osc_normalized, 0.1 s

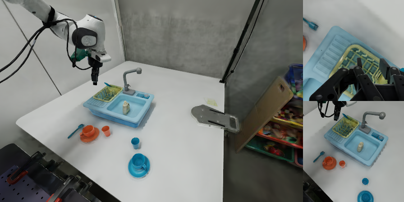R 637 204 204, -12 28 -95, 80 60 8, 39. Camera 212 -390 564, 70 34 -63, 43 -90 0

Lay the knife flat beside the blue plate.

[0.089, 0.010, -0.006, 0.011, 0.014, -0.091, 0.13]
